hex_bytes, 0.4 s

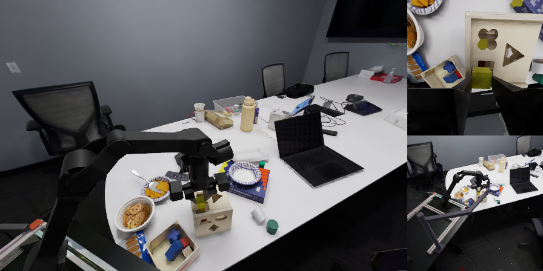R -31 486 357, -3 100 3, 97 3 22, 28. Camera 667, -2 54 84, 100 4 0

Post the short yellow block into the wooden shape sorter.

8168848397FB7EF861BB6
